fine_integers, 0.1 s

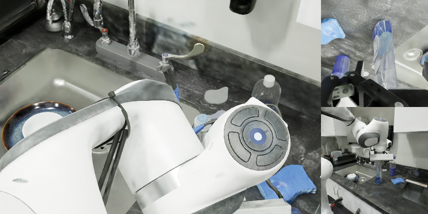R 409 -139 212, 44 28 -85, -53 85 0, 88. Camera -74 -303 873, 62 34 -71, 48 -88 0
40944,-13899,21203,-7197,25044,2021,8840

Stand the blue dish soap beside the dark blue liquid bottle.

42830,-12654,20224,-6967,25178,1932,8840
